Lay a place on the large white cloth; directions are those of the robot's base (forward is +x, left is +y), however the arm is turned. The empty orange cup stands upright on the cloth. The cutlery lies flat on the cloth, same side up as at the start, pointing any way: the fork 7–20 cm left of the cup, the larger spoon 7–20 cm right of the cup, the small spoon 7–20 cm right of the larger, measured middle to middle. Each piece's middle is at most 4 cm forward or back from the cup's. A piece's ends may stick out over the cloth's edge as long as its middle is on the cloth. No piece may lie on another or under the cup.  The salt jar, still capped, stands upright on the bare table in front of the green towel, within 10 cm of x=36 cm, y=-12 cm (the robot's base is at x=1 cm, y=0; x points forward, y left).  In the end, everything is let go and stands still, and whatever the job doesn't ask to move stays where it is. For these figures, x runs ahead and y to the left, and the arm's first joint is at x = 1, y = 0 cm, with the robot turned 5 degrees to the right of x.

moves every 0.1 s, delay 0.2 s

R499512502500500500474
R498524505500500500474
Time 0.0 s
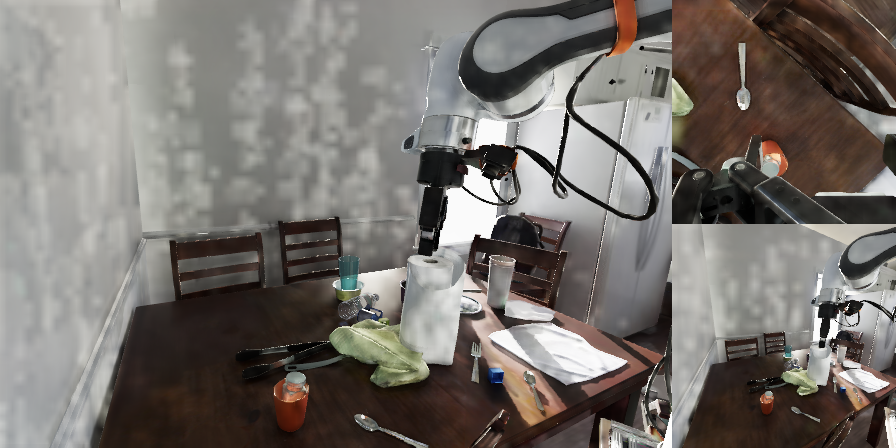C511 R540537384489598486463483409088e646464324

R496538508501500500476
R495546511502500499487
R495550512
R495550513503499498500
R495550514503499498500
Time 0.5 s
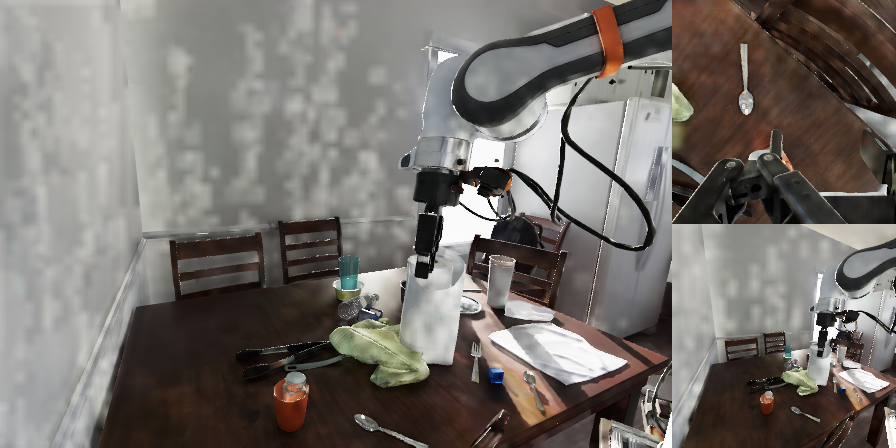C511 R539547385489598486462483409061e643464325

R496549515504499498500
R496549515504499498500
R496549515504499498500
R496549514504499498500
R495549514504498498500
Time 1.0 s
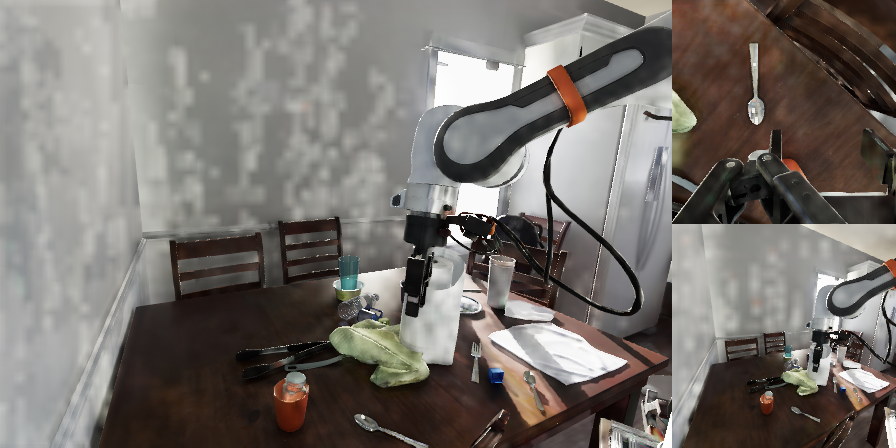C511 R538565389491599488461485409062e636462330

R495549514505498497500
R495549515505498497500
R495550514504499497500
R495550515504499497500
R495550515504499497500
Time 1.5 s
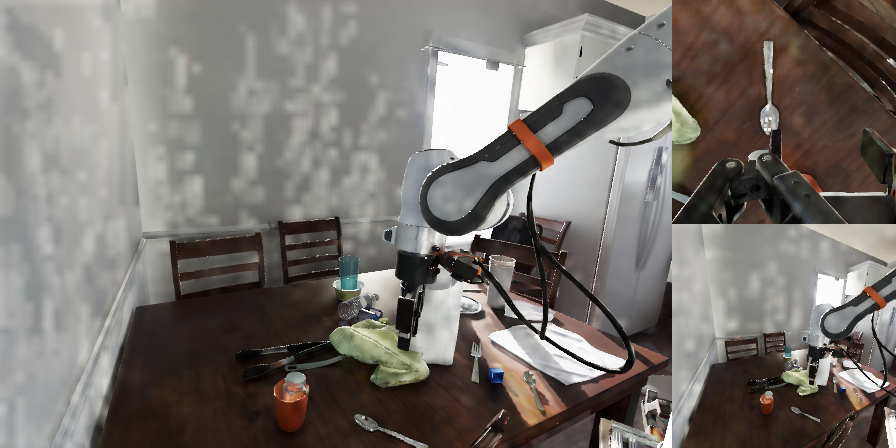C511 R536583392494599492460490409062e625460336

R495551515504499498500
R495551514504500498500
R495551514504500498500
R495551513504500497500
R495550513504500497500
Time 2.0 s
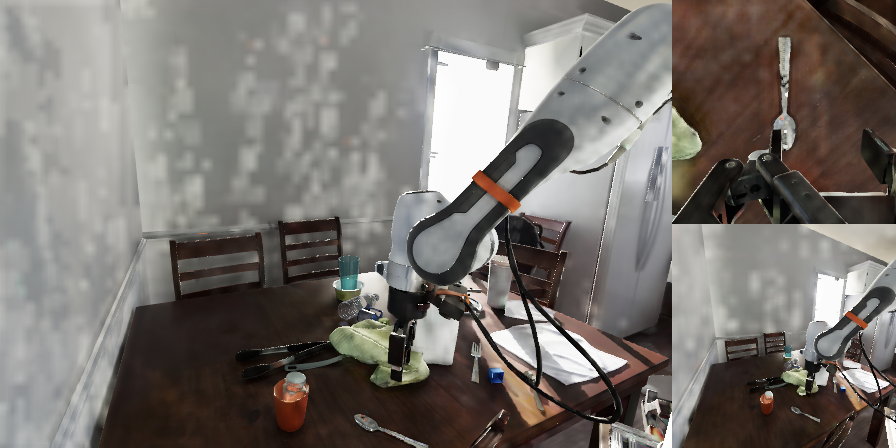C511 R535601396496600495460494409062e612462345

R494536510503501498500
R493532510
R492527510
R492525510502501499500
R493522508
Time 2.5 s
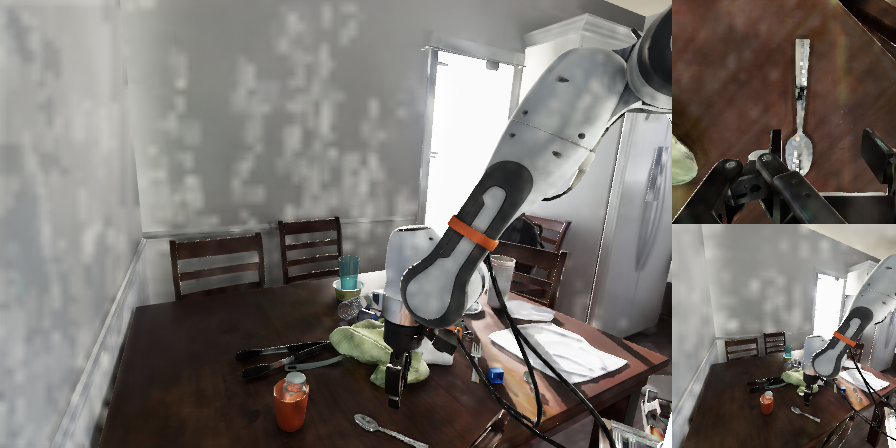C511 R535616398499600497460497408062e599465353

R493520507
R493517507
R493514506
R494512505
R494511505
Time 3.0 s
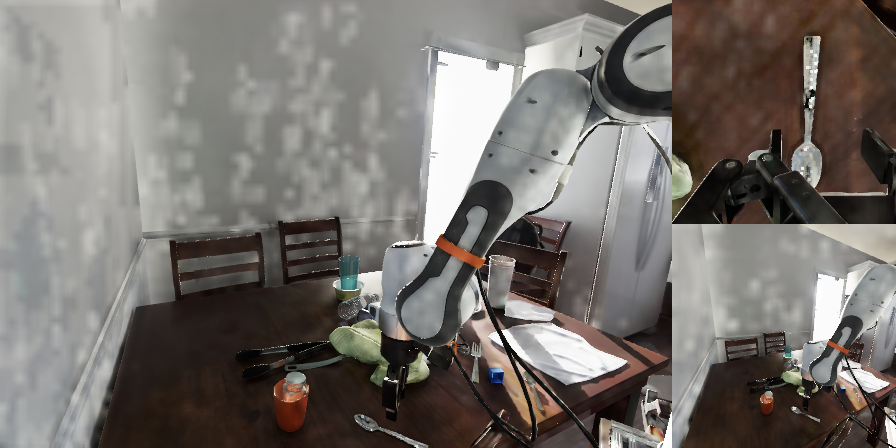C511 R535623400500600498460498408062e593469357

R494511505
R494511504
R494508504
R494505504
R494502504
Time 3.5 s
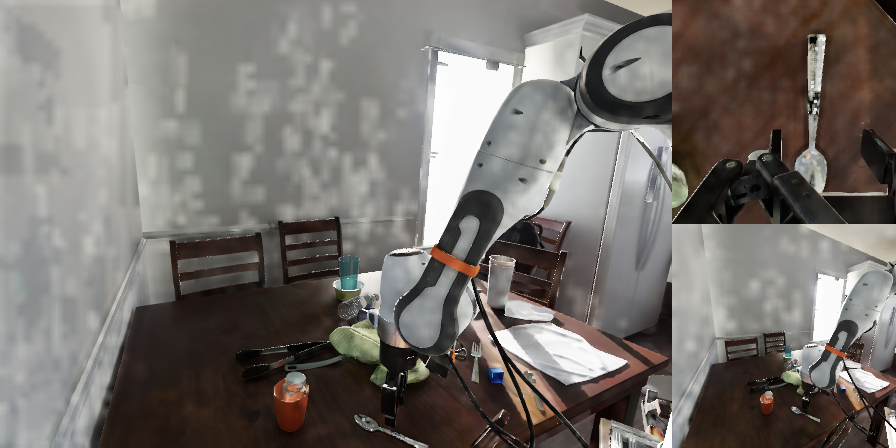C511 R534627400500600498460499408062e590471359

R494501504
R496500503
R498501502
R500501502
hold
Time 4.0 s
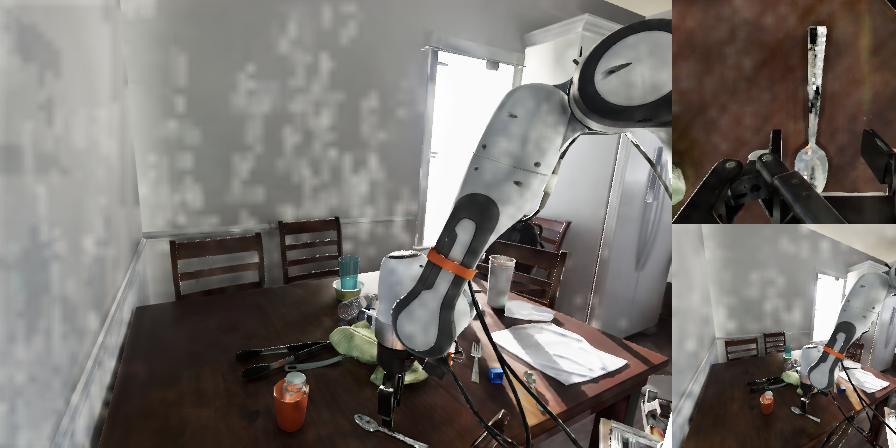C511 R533628401500600499460499408062e589472360

hold
hold
hold
hold
R500508499501500500472
R500515499501500500472
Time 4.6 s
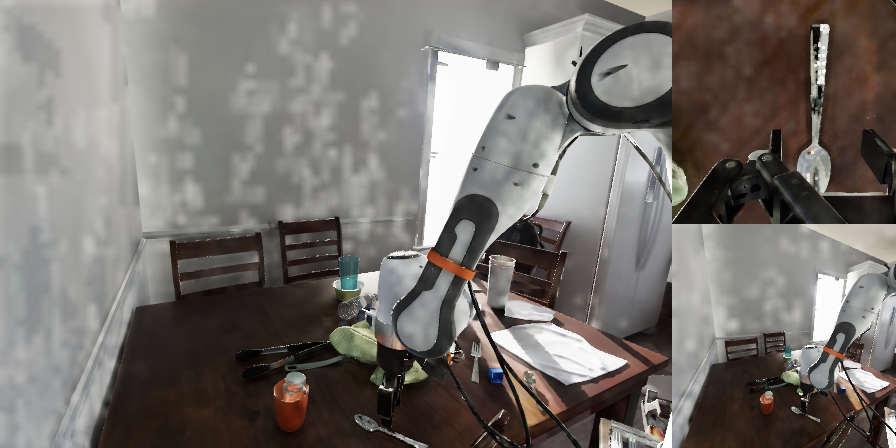C511 R533628401500600499460499409062e588472360

R500520499500500500474
R500521498500500500484
R499519499500500500494
R498513500
R498509501
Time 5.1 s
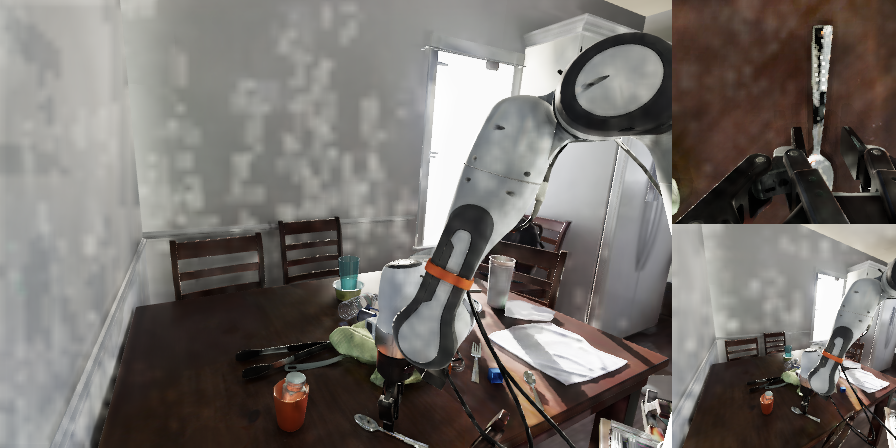C511 R533634401500600500460500408033e585474362

R498507501
R499506501
R499506501
R500505500
R500505500
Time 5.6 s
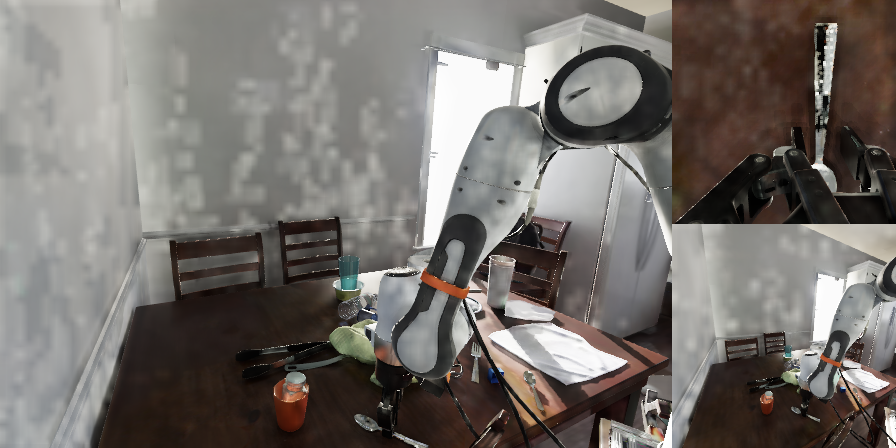C511 R533636401500600500460500408033e583476364

R500504500
R500504501
R499504501
R499504501
R500503501
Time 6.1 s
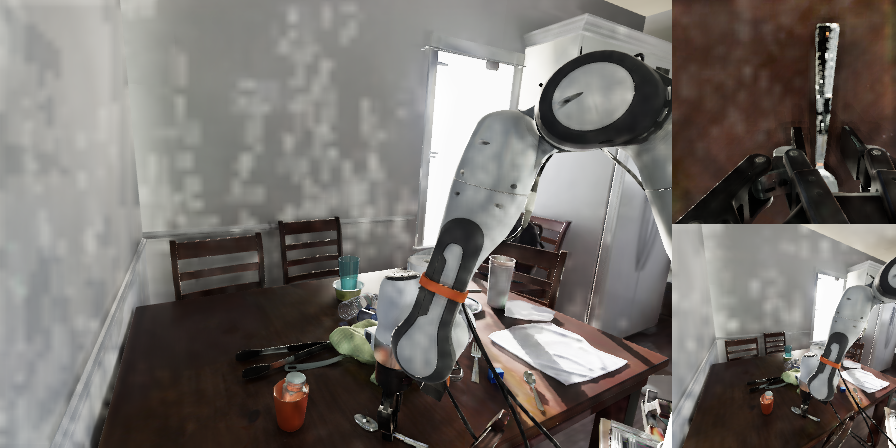C511 R533638401500600500460500408033e581477365

hold
hold
hold
R500501500500500500466
R500500500500500500466
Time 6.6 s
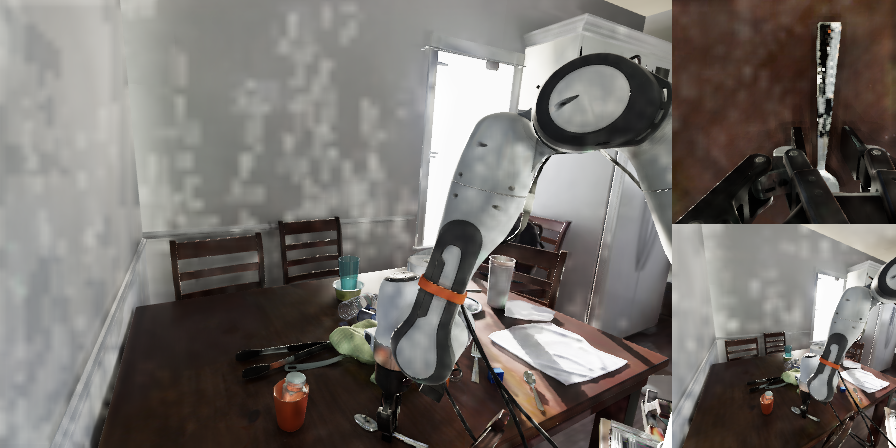C511 R533639401500600500460500408033e581478365

R500501500499500500469
R502501500499500500479
R502501500499501499489
R502501500499500499491
R502501499500500499491
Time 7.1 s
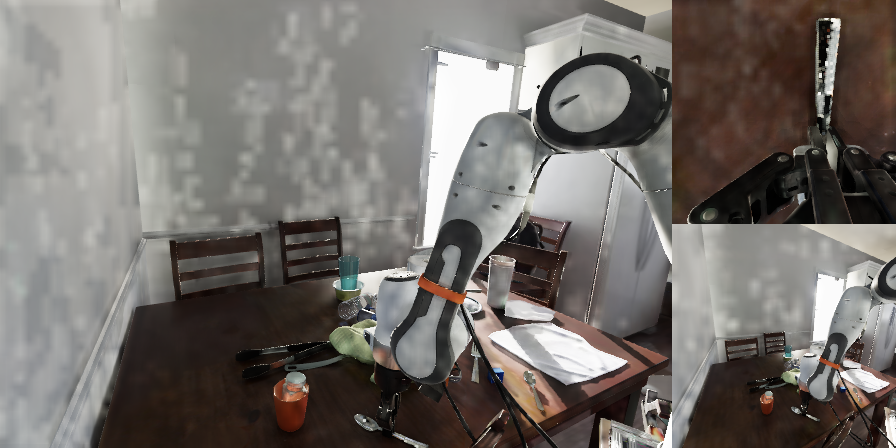C511 R532638401499600500460500408009e581478365

R502501499500500499491
R502501499
R502501499
R502501499
R502501499
R502501499
R502501499
R502501499
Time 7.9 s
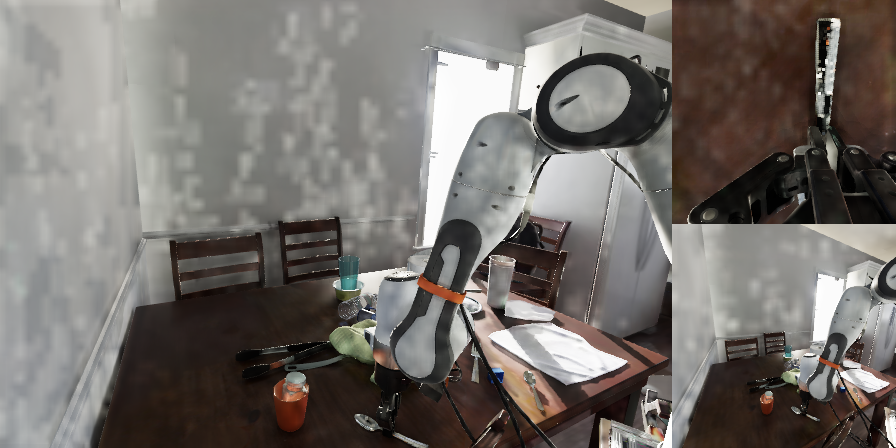C511 R532638401499600500459500409009e581478365

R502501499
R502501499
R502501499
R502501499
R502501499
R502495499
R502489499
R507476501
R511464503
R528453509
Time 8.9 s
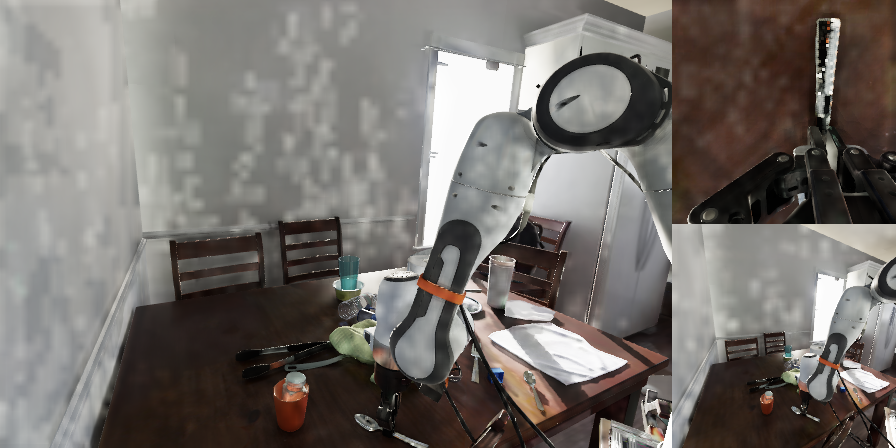C511 R532638401500600500459500409009e582477364

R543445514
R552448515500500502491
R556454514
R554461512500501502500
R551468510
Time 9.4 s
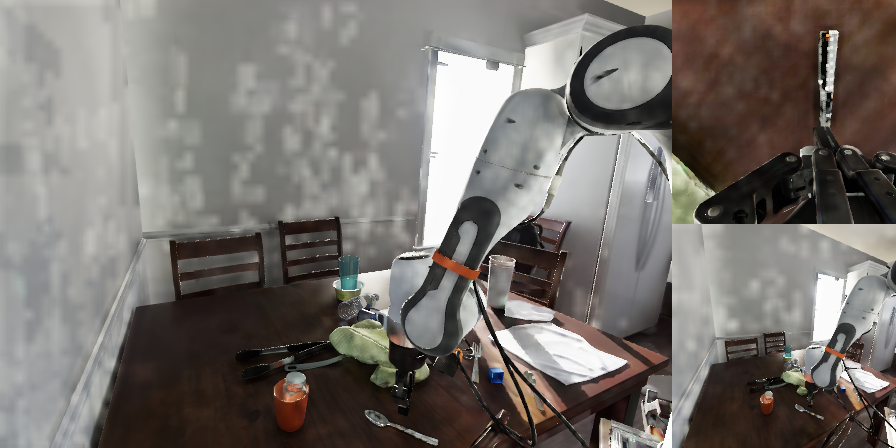C511 R543628406502600499459500409001e591471361

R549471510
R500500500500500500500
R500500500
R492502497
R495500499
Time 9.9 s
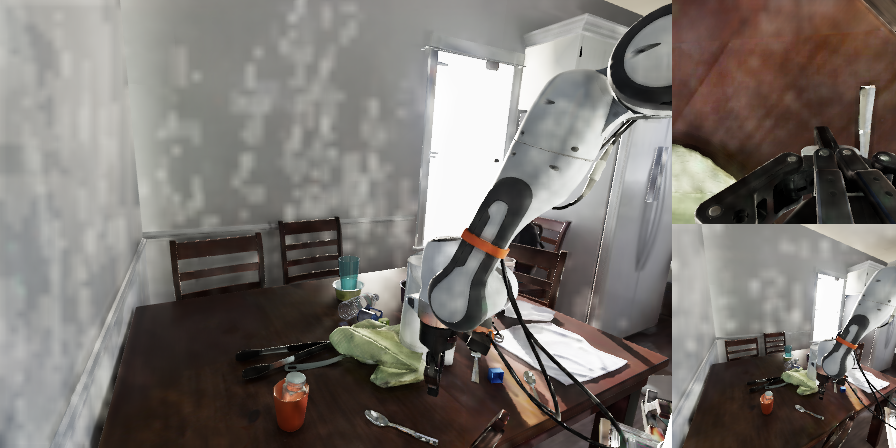C511 R557623411502600499457499410000e601466358

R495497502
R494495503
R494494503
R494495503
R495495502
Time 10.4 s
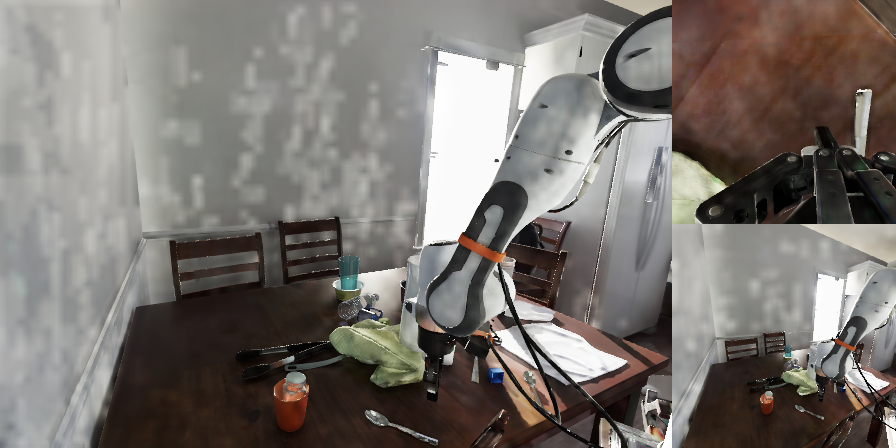C511 R557624410503600498458499409000e599467359

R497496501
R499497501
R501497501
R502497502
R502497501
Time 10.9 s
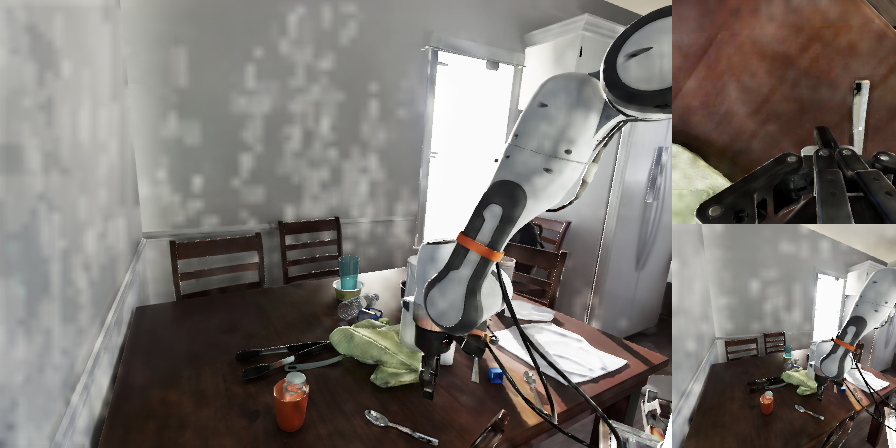C511 R555624410502600498457499410000e599467359

R501498500
R501498499
R501499498
R502500498
R502500498
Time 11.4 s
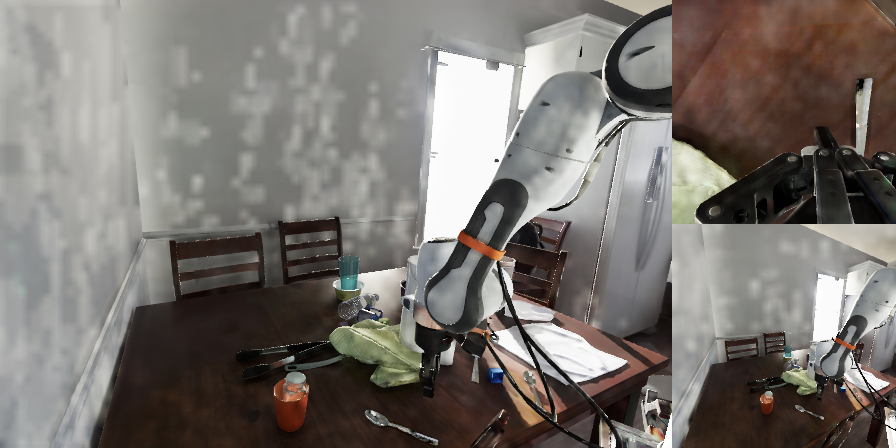C511 R555623411501600499457500410000e600467359

R502501499
R501500499
hold
hold
hold
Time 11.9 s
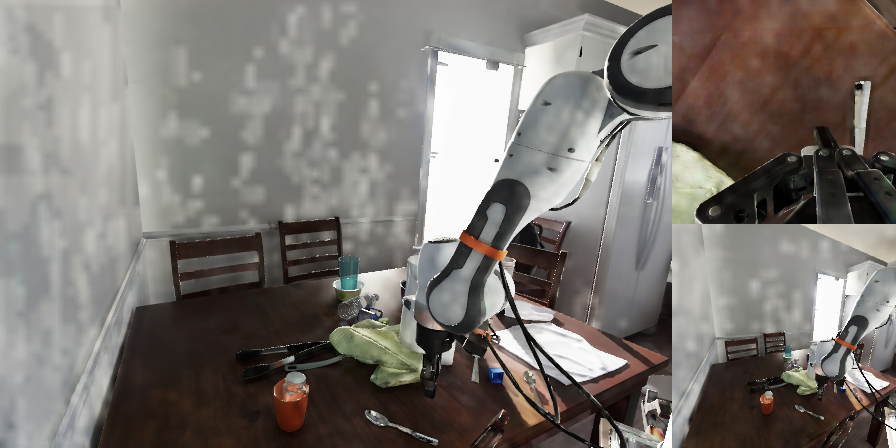C511 R555623411502600499457500410000e600466359

hold
R488499497500500500534
R476498493500500500534
R465499489500499501532
R459500488500498501522
R462502489500498501513
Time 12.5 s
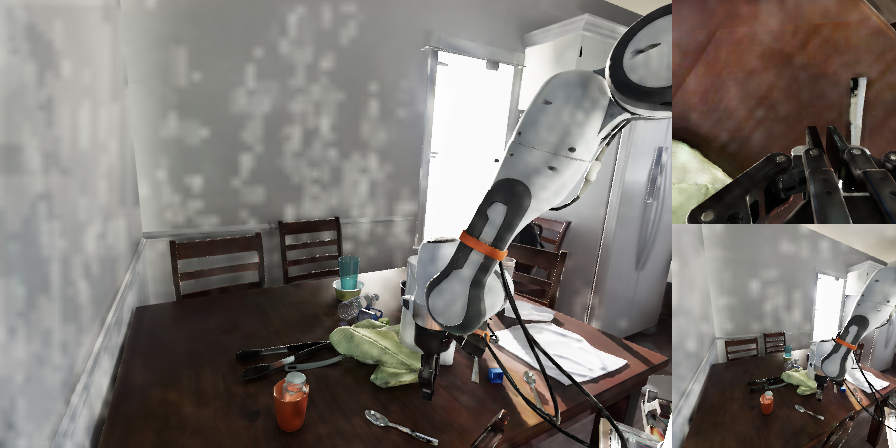C511 R552622409501600500457500410021e600466358

R469509492
R476515495
R480519498
R482521499500500499500
R483520500
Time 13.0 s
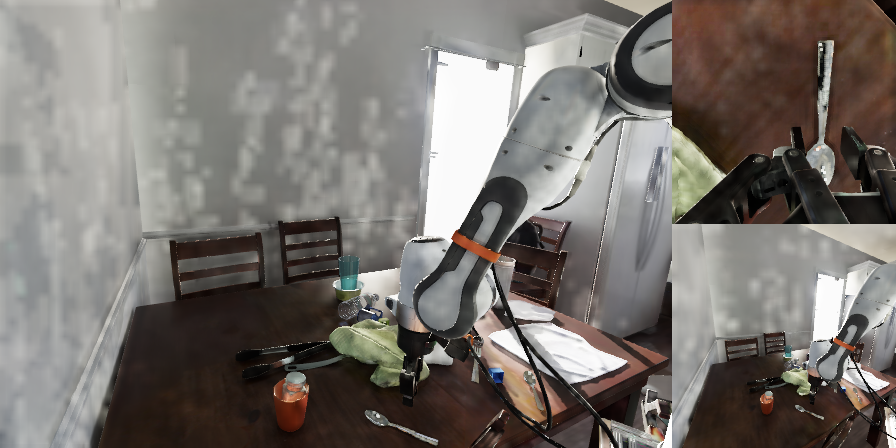C511 R543621405499600500459500409034e598467357

R484519500500499500500
R485517500
R488514501
R490514501
R491515501
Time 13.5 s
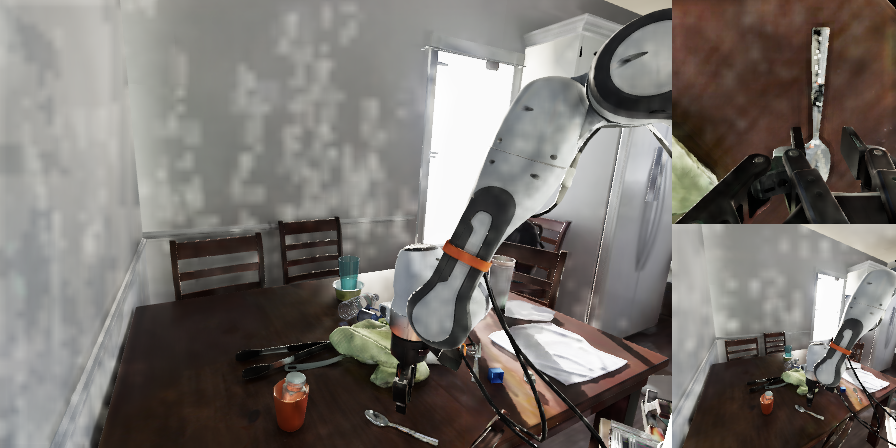C511 R539625405498600501460500408034e594469359

R492514501
R492512501
R492511501
R492509501
R492509501
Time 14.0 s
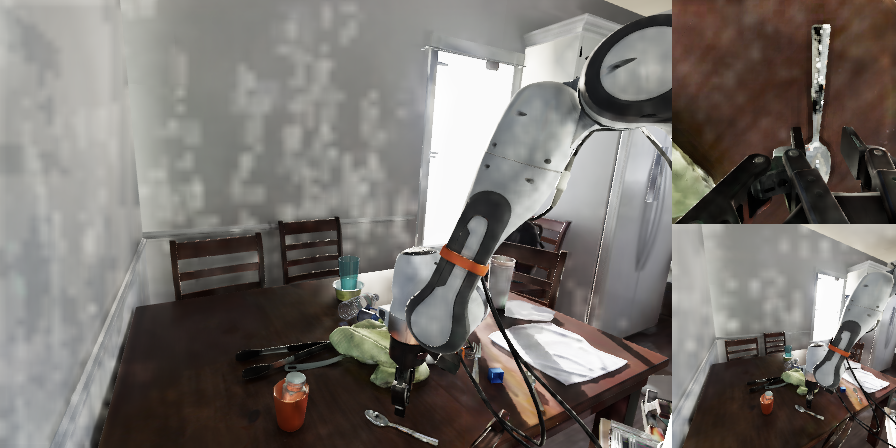C511 R539627405498600501460500408034e592470360

R493509501
R493508500
R495507500
R497504500
hold
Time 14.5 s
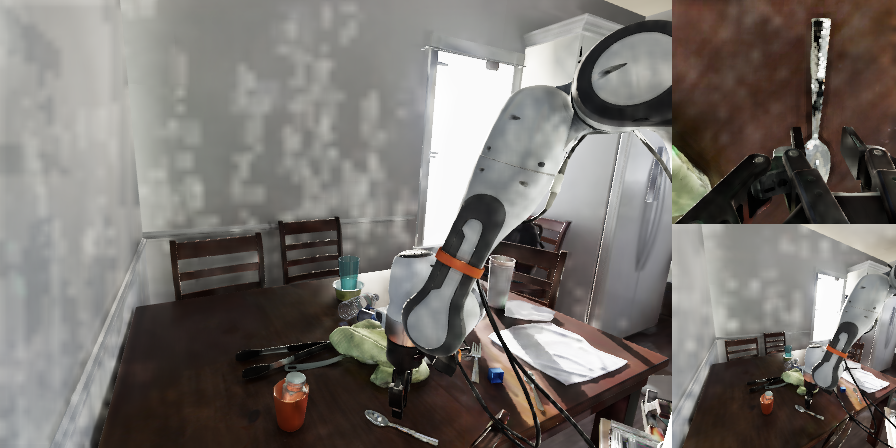C511 R538628405499600501460500408034e590471361

R501499501
R502497501
R502497501
R502497501
R502497500
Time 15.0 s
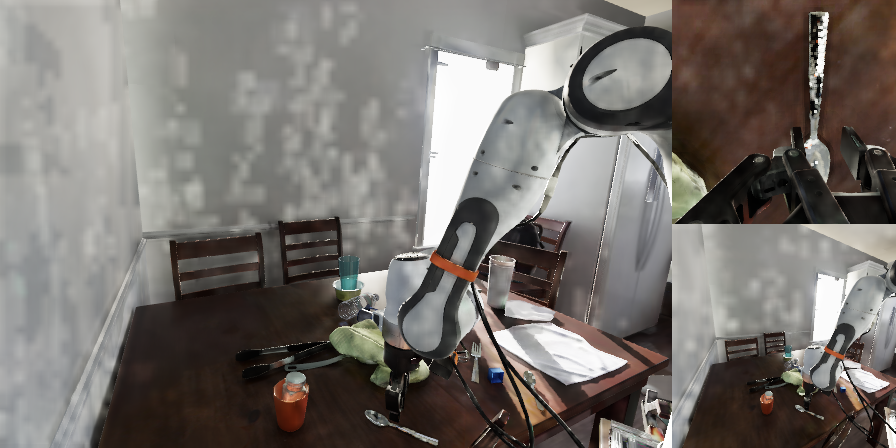C511 R537630405499600500459500409034e589472362

R501497500
R501497499
R501497499
R501497499
R502498499
R502499499
R503499499
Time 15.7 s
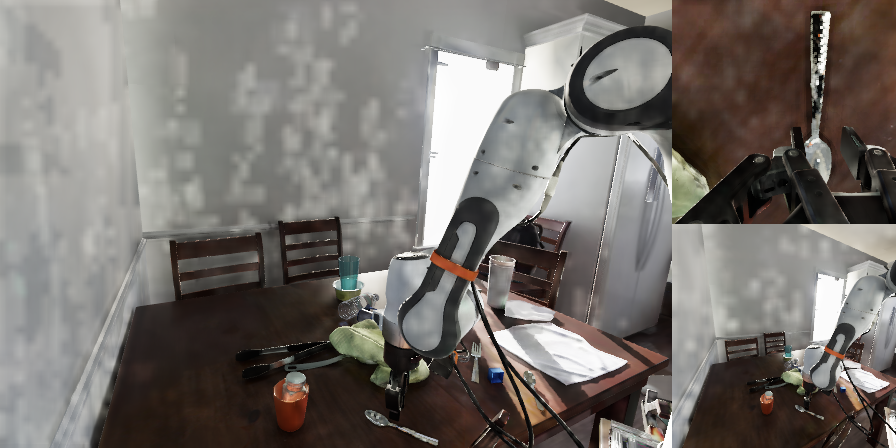C511 R537629405499600501459500409034e589472362

R503500498
R503500499
R502500499
hold
hold
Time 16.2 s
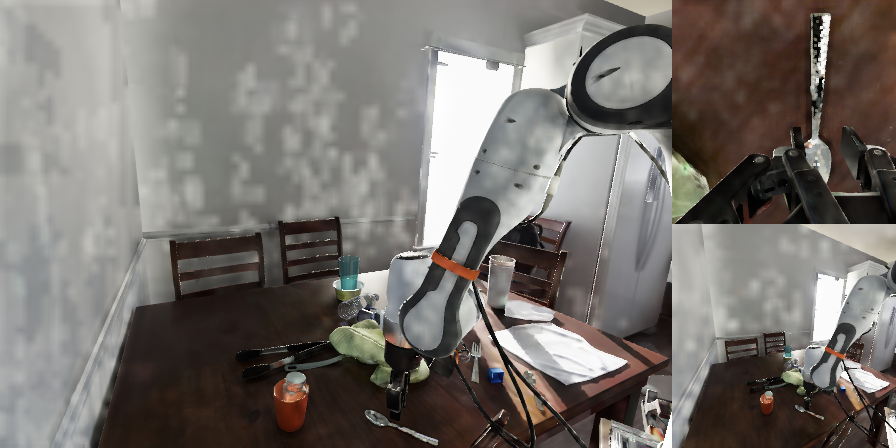C511 R537629405499600501460500408034e589472361

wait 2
R501507500
R501513499
R502517499
R501520500
R500521500
R499521501
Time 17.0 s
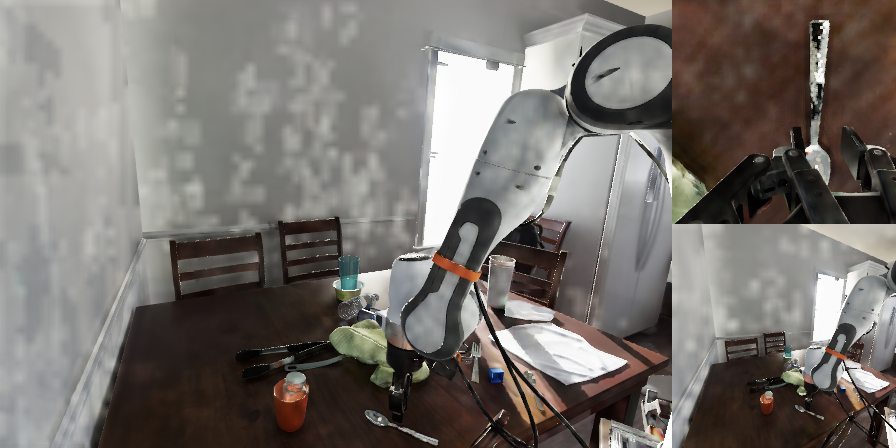C511 R538630404499600500460500408034e589472362

R498519501
R497519501
R496518502
R495517502
R494514502
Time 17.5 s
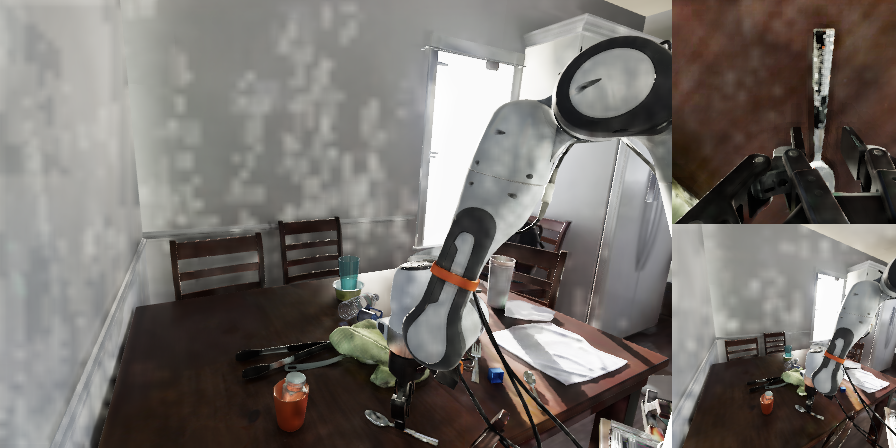C511 R540634404499600500460500408034e586474363

R493512502
R493510502
R492509502
R492509502
R492509502
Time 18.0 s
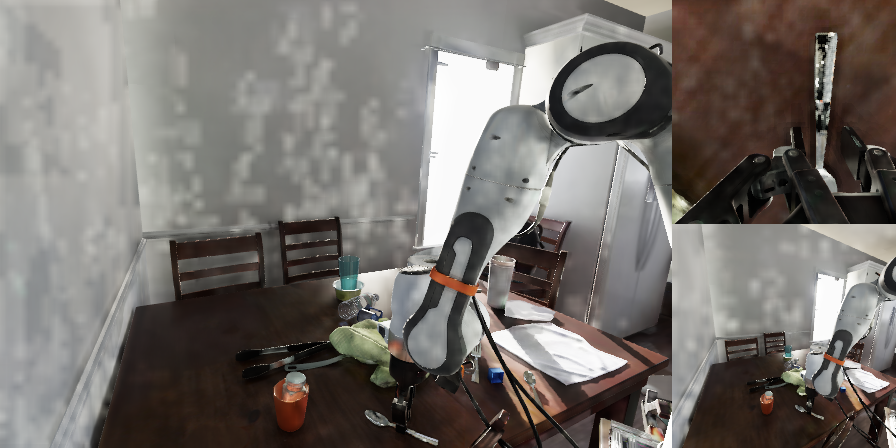C511 R540636404500600501460500408034e585475364

R494508502
R496507502
R498504502
R500501502
hold
